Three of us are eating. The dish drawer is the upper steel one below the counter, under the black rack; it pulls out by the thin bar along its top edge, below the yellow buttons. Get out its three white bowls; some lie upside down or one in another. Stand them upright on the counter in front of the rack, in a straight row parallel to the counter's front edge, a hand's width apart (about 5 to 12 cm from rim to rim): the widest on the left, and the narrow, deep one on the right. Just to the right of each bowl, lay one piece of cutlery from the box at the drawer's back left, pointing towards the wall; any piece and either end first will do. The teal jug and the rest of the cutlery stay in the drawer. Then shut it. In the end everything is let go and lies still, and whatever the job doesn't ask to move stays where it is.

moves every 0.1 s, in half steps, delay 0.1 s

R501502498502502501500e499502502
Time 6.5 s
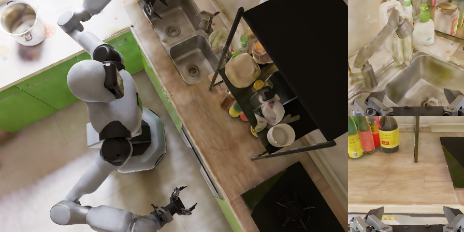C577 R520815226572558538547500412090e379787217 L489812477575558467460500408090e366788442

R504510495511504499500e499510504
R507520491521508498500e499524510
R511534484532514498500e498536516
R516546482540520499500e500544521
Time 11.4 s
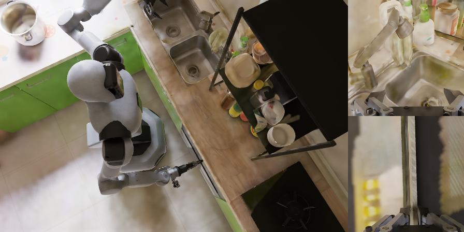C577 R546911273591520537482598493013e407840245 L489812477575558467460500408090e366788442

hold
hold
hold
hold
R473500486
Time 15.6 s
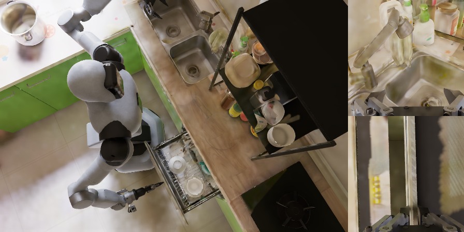C577 R479911239591520536481598493013e380813232 L489812477575558467460500408090e366788442

hold
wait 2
R500500500500498500522
R500500500500498500522
R502500499500500500518
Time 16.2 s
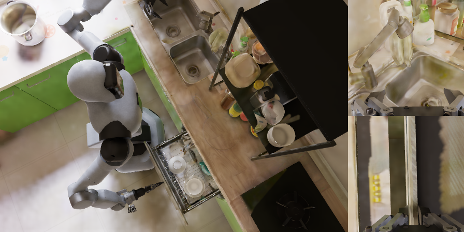C577 R479911239590520537481598492022e380813232 L489812477575558467460500408090e366788442

R502500499501502498505
hold
hold
R504498499
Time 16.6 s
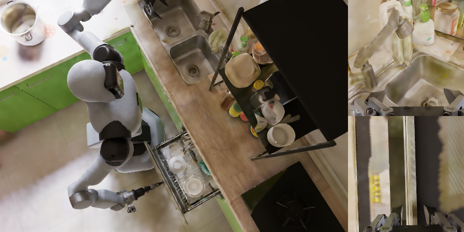C577 R478911239591520537481598493033e380812232 L489812477575558467460500408090e366788442

R480472488498500499500
R457446476
R494436486485492496500
R548436507474484491500
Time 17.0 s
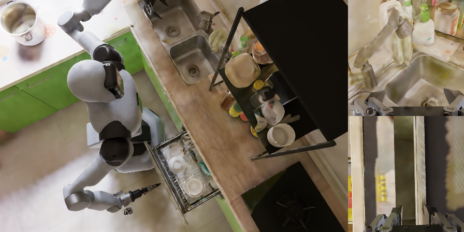C577 R474905237590521537481598490033e377807230 L489812477575558467460500408090e366788442

R578432518471482486500
R576440517470482488500
R574444519470482488500
R576442519469482485500
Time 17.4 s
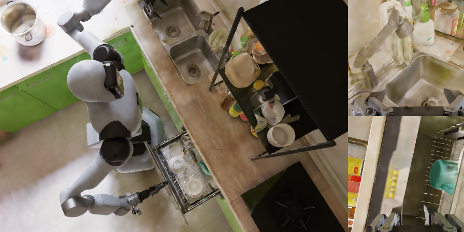C577 R489893239587523543492594467033e378800224 L489812477575558467460500408090e366788442

R573444520470482488495
R574444519470482488495
R574442519470482488495
R573444520470482488500
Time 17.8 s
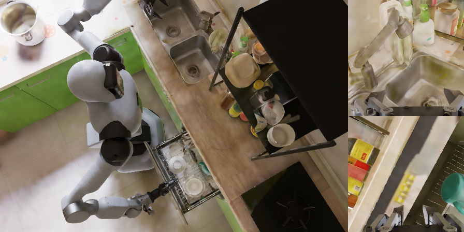C577 R506881243583527549506583444029e383796217 L489812477575558467460500408090e366788442

R575444521468482487500
R576444519468482487500
R546462513484490491500
R515482506497496495500
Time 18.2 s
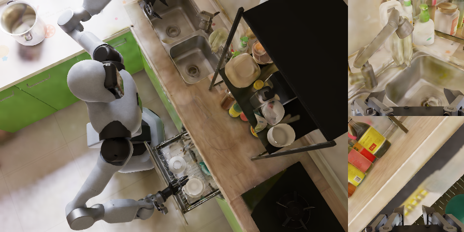C577 R520871246580530552519570431028e388793212 L489812477575558467460500408090e366788442

hold
hold
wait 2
R500516506497498503500e504504499
R497558524489494511500e518516495
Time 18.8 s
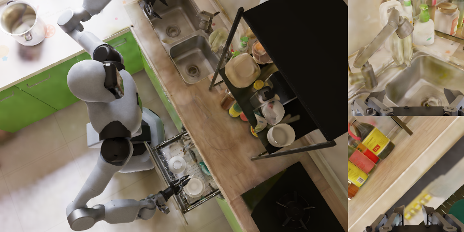C577 R520871246579530553519570431028e389794211 L489812477575558467460500408090e366788442

R496608545478486521500e536530489
R490646557466478526500e556542487
R487664548453474526500e569546482
R484666527444470524500e578542482
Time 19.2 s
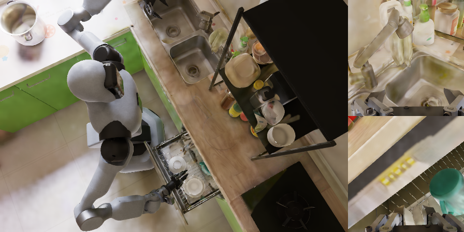C577 R517901255564558551518553417028e399801209 L489812477575558467460500408090e366788442

R492652498435468517500e584538482
R505628466429470509500e586528482
R520594443431470503500e579520485
R530560436440474498500e568512488
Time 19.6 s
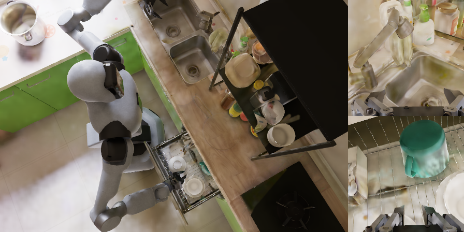C577 R518928249549583526536508407028e414807205 L489812477575558467460500408090e366788442

R535532441452482493500e553506490
R521516462472488496500e531502494
R508506488490494499500e513500497
R504500495
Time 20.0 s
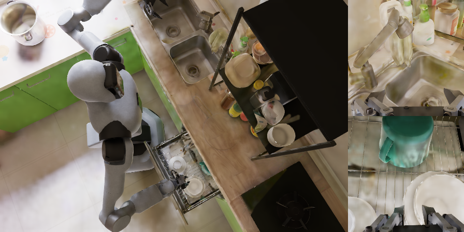C577 R523931241550586511544486411028e422808204 L489812477575558467460500408090e366788442

R501500498
hold
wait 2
R508512500
R514524502
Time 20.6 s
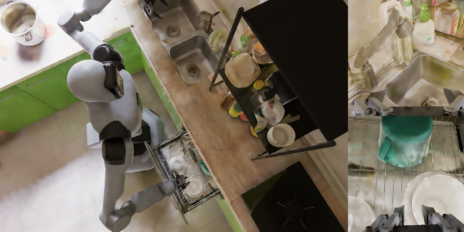C577 R523932241550586511544485412028e423809204 L489812477575558467460500408090e366788442

R511526505
R507522504
R507518504
R507514504
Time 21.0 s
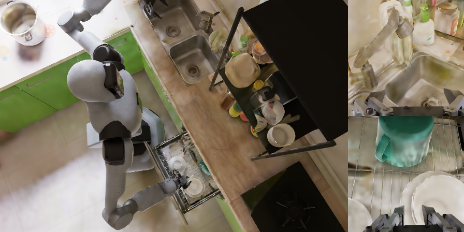C577 R526937241550586511544485412028e425813207 L489812477575558467460500408090e366788442

R507512504
R505510504
R505510504
R503510505
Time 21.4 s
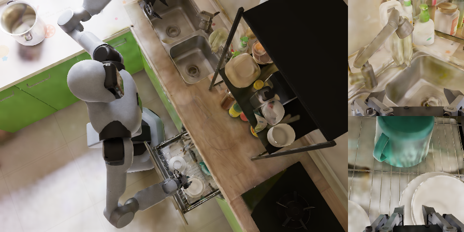C577 R527939242550586511544485412028e426815208 L489812477575558467460500408090e366788442

R503510505
R501506504502500501472
R501502504500500500472
R501500502500500500484
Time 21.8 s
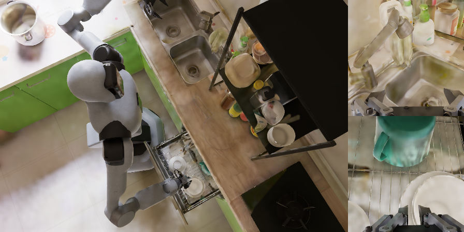C577 R527940242550586511544485412004e426816208 L489812477575558467460500408090e366788442

hold
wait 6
R499454502
R499406502
R510380494499496496497
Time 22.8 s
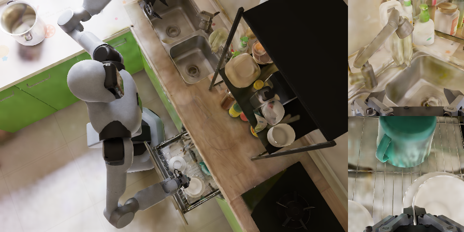C577 R526932242549587511544486411004e426810205 L489812477575558467460500408090e366788442

R510380494501494496497
R506386485500488500497
R513386477498484499497
R516386471497482497497e569334455
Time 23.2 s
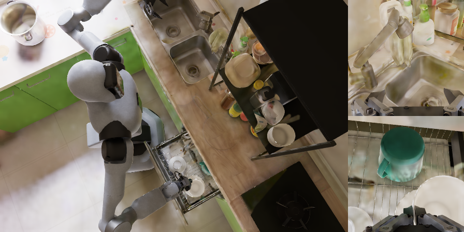C577 R528908239549586515550486414004e427790196 L489812477575558467460500408090e366788442

R510402478499482498497e534374474
R504438485498486499497
R504428478500488500497
R510402472498484499497
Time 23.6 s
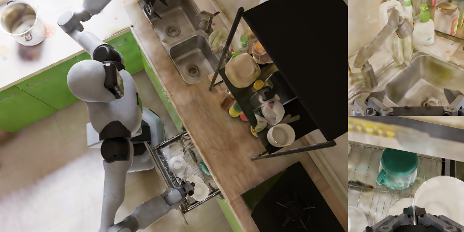C577 R529892235546587521560487421004e428773192 L489812477575558467460500408090e366788442

R526384466499482496497
R525384470499482496497
R528386475499482498497
R533384484499480498497
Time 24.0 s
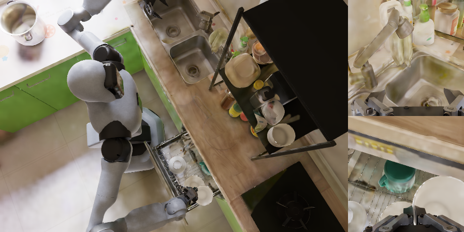C577 R532869231542586527571487430004e418773193 L489812477575558467460500408090e366788442

R547388496499478496497
R553394511499476496497
R563412536499476498497
R574426554497476495497
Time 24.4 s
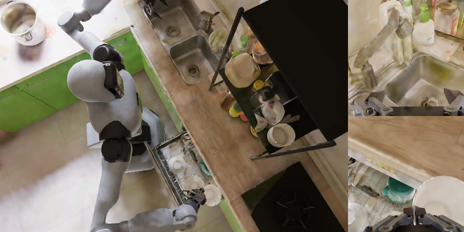C577 R540851233538586533580487441004e423771192 L489812477575558467460500408090e366788442

R564456561499482498497
R555478557501488498497
R547490555500488500497
R530494533498492499497
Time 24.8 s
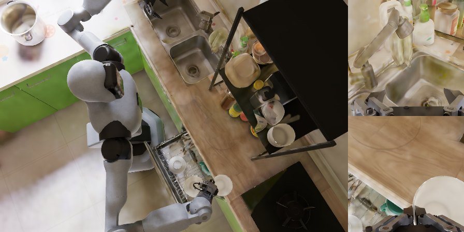C577 R553842246534586538587486453004e440766191 L489812477575558467460500408090e366788442

R532494536499494498497
R540496549501492498497
R545496560500488500497
R530500535498494499497
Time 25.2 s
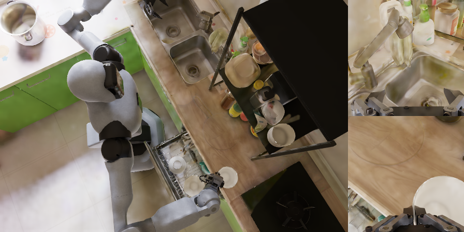C577 R559841254533586540589486457004e450762192 L489812477575558467460500408090e366788442

R530504535498494499497
R538508548500492500497
R541508555500490500497
R528508535
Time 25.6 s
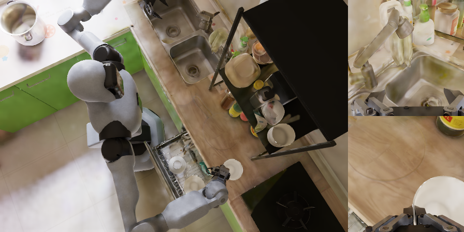C577 R567842265531586542592486463004e463758195 L489812477575558467460500408090e366788442

R516522517
R508534508500498500497
R504536507
R504528507
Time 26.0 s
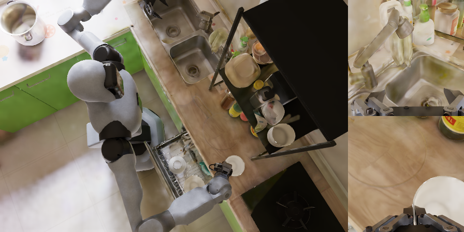C577 R569847267530586542592486464004e468757197 L489812477575558467460500408090e366788442

R504520507
R503518505
R503514505
R503512505
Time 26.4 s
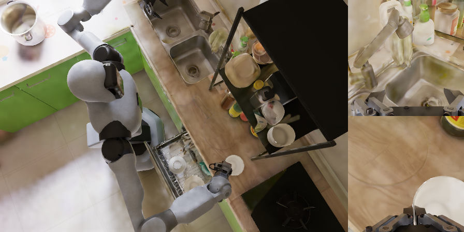C577 R569850268530586542592486464004e470757198 L489812477575558467460500408090e366788442

R505512505e513490506
R503512505500498500497e513490506
R503508503
R505506504
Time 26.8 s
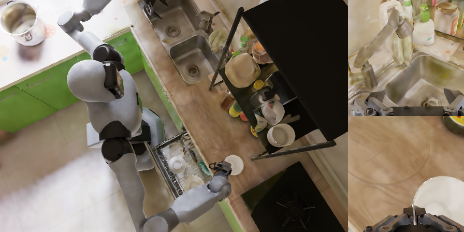C577 R570853269529586542592486464004e472756199 L489812477575558467460500408090e366788442

R503504503
R501502502
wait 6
R500502500500500500525
R500502500500500500525
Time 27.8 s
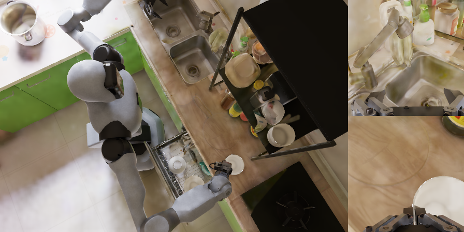C577 R570853269529586542592486464008e472756199 L489812477575558467460500408090e366788442

R500500500500500500519
R500500500500500500506
hold
hold
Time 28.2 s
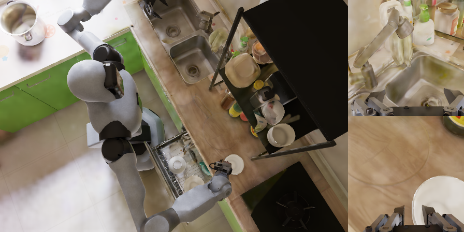C577 R570853269529586542592486464028e471756198 L489812477575558467460500408090e366788442

hold
R488466482500500500540
R476430466500500500540
R490446476501500496535
R501478496501500496517
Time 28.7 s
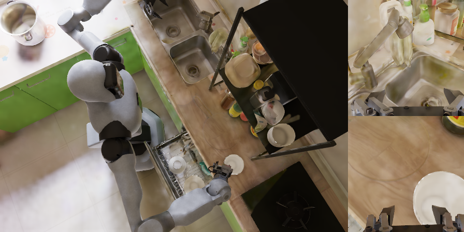C577 R567845265530586542592486465068e467756197 L489812477575558467460500408090e366788442

R498498499500500500506
hold
hold
hold
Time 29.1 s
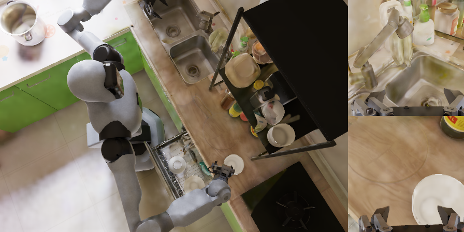C577 R567845265530586542592486465075e466756196 L489812477575558467460500408090e366788442

R499498498499498498500e498498499
R494498492493490494500e490496497
R487496488491480487500e481494495
R475496485488470484500e471492492
R462500481484462483500e463494490
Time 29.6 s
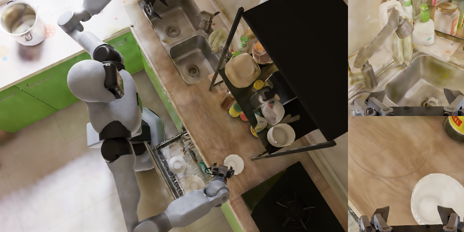C577 R565844262531586541595476479075e462755195 L489812477575558467460500408090e366788442

R452502487483454481500e458498488
R439510489482448483500e454504487
R429518495482444484500e455512490
R423526499481440486500e457518490
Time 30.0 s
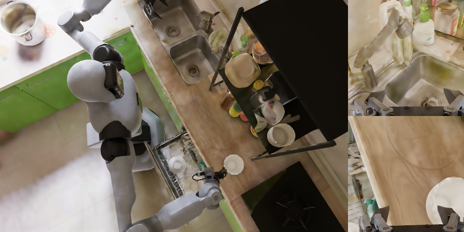C577 R555845260529587539592464514075e455756193 L489812477575558467460500408090e366788442

R420530505480438488500e463524492
R425532508480440490500e471528494
R433530510482444491500e478530496
R442526509483450493500e482530497
